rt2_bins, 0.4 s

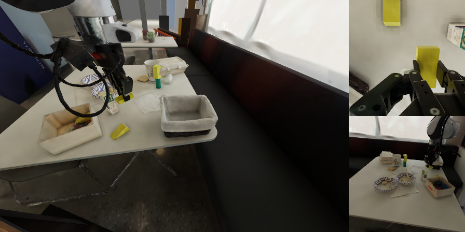R 471 -226 97, 3 1 -100, 42 91 2, 29. Camera 191 -487 329, 70 18 -69, 27 -96 3

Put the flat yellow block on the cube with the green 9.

0 133 163 138 128 128 127 254
